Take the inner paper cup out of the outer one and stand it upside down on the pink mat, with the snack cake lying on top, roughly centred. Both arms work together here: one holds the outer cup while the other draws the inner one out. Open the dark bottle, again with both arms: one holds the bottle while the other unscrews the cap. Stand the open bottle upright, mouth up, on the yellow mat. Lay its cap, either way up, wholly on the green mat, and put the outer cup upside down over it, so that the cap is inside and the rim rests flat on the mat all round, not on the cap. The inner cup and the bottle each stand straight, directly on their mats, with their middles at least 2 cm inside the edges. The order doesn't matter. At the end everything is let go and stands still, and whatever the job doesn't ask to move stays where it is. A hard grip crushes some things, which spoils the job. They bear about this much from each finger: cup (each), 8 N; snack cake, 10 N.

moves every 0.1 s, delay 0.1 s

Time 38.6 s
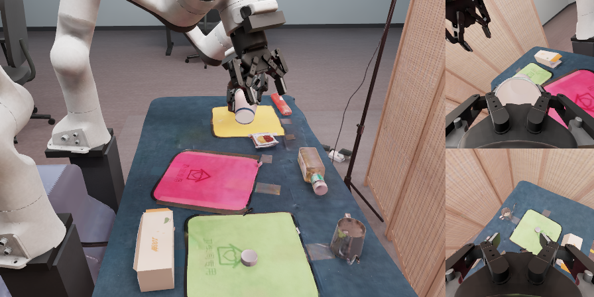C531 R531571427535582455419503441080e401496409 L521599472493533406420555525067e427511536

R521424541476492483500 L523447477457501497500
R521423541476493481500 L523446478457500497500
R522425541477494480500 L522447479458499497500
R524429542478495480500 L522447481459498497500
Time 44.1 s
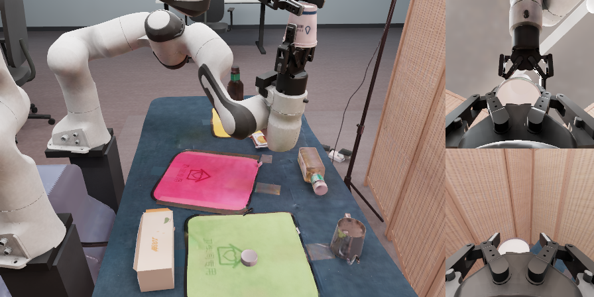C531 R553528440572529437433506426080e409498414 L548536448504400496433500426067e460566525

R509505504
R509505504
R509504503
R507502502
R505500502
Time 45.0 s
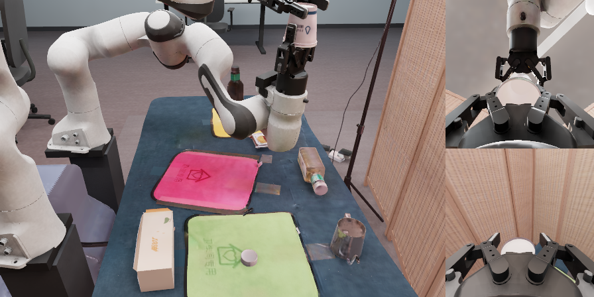C531 R556529440573529438433508426080e410499414 L548536448504400496433500426067e460566525

hold
hold
hold
hold
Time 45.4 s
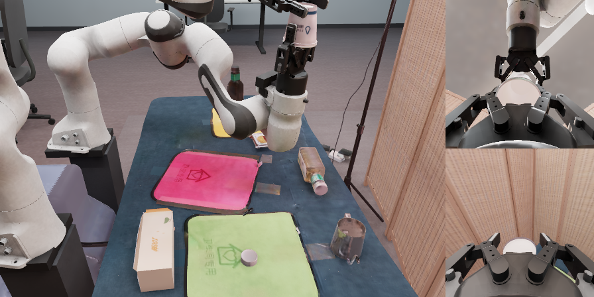C531 R556529441573529438434508426080e410499414 L548536448504400496433500426067e460566525

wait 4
R499500499500501500471
R499500499500501500471
R499500499500501500472
R499500500500501500487
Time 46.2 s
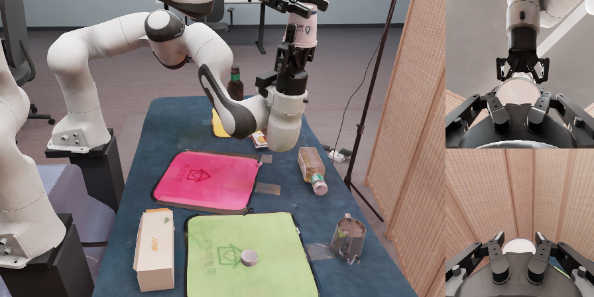C531 R555529441573529438433508426057e411499414 L548536448504400497433500426067e460566525

hold
hold
hold
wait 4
L500500500500499500505
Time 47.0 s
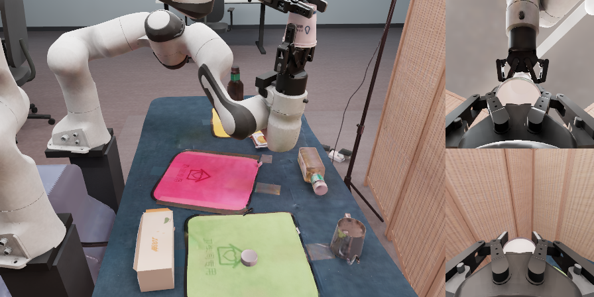C531 R555529441572529437433508426050e411499414 L548536448504400497433500426067e460566525

L500500500500499500505
L500500500500499500505
hold
hold
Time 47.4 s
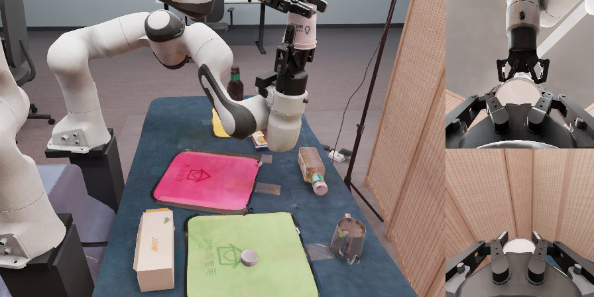C531 R555529440572528437432508427050e411499414 L548536448504400497433499426072e460566525

hold
hold
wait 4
L500502500
L499505500
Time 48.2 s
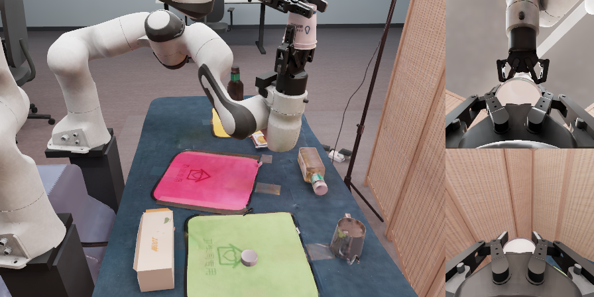C531 R555529440572528437432508427050e411499414 L548536448504400497434500425072e460566525

L499507500
L499512500
L498515500
L498519500
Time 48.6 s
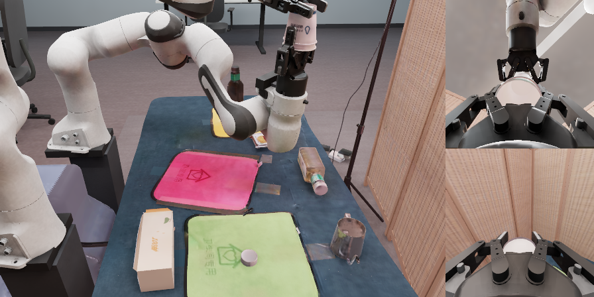C531 R555529441572528437432508427050e411499414 L549537448505400496434500425072e460566525

L497522500
L496523500
L496523500
L495519499
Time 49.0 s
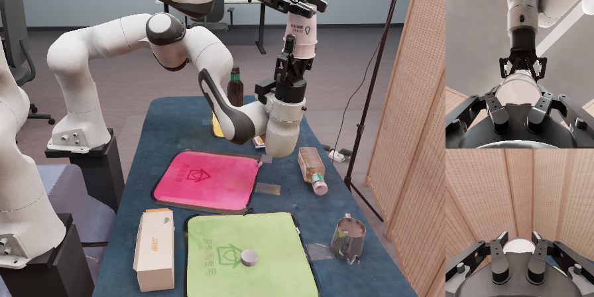C531 R555529441572529437433508426050e411499414 L549542449506400496434499425072e460568525

L495516498
L495512498
L495509498
L495506498499501497500
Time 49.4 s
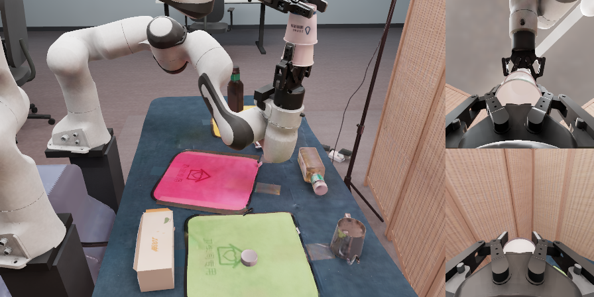C531 R555529441572529437433508426050e411499414 L549546449507400496434498425072e460570524

L495505497500501497500
L495504497500501497500
L495504497500501497500
L495504497500501497500
L495504498
L497503499
